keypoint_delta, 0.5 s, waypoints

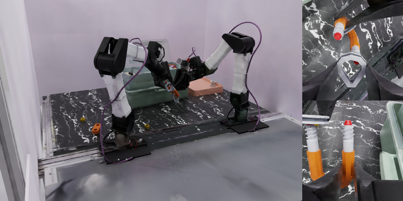R 111 453 1322, -86 12 -49, -50 -10 86, 17. L 86 408 1251, 48 62 62, 86 -49 -17, 42. Camera 583, 0 37 93, 100 0 0

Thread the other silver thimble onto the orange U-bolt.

R502507501489505519507509491 L497493502463520509536479495
